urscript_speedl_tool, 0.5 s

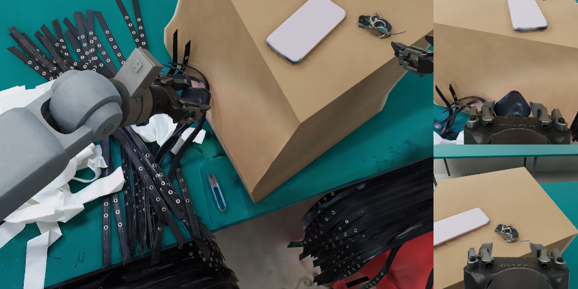R 350 687 529, -18 58 80, 98 1 21, 63. L -37 788 474, 50 73 48, 66 5 -75, 61. Camera 1125, 0 90 43, 100 0 0

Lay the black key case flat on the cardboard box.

speedl(in_tool([0.000, 0.000, 0.000, 0.00, 0.00, 0.00]), a=5) # right
rq_move(95) # right
speedl(in_tool([0.227, 0.162, 0.009, -0.22, 0.03, 0.23]), a=5) # left
rq_move(149) # left
